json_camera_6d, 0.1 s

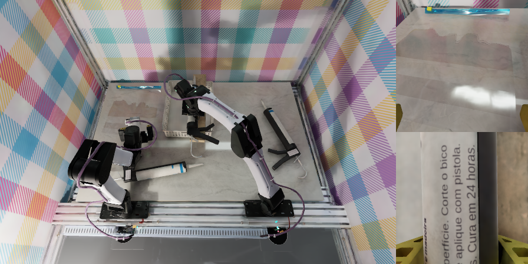R -22 -100 1054, -3 10 99, 100 5 2, 49. L -302 -18 1071, -18 -53 83, 98 -11 14, 100. Camera 980, -1 -51 -86
{"right": {"position": [-0.022, -0.100, 1.054], "rotation": [0.051, -0.994, 0.099, 0.998, 0.053, 0.022], "gripper": 0.049}, "left": {"position": [-0.302, -0.018, 1.071], "rotation": [-0.016, -0.842, -0.539, 0.983, -0.111, 0.144], "gripper": 0.100}}

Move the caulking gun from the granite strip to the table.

{"right": {"position": [-0.021, -0.110, 1.039], "rotation": [0.048, -0.995, 0.091, 0.997, 0.053, 0.053], "gripper": 0.007}, "left": {"position": [-0.301, -0.019, 1.068], "rotation": [-0.013, -0.838, -0.546, 0.984, -0.106, 0.139], "gripper": 0.100}}
